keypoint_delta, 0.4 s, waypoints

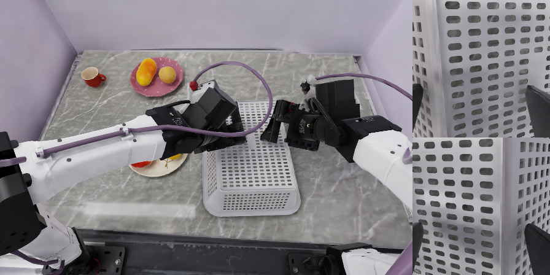R 174 563 313, -35 76 55, 91 42 1, 86. L 33 557 309, 34 75 57, 91 -41 0, 86. Camera 680, -3 87 49, 100 3 0

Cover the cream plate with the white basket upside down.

R462394486480478491469498503 L516390487515475499535494504
